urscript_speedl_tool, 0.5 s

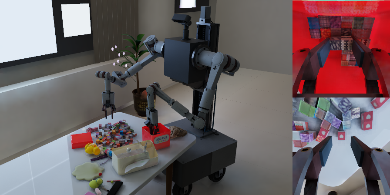R -271 843 1893, 0 100 0, -100 0 5, 37. L 48 850 1607, 8 100 5, -49 0 87, 39. Camera 915, 0 34 94, 100 0 0

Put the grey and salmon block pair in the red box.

speedl(in_tool([0.000, 0.000, 0.000, 0.00, 0.00, 0.00]), a=5) # right
rq_move(132) # right
speedl(in_tool([-0.004, -0.001, -0.021, 0.00, -0.01, -0.01]), a=5) # left
rq_move(93) # left
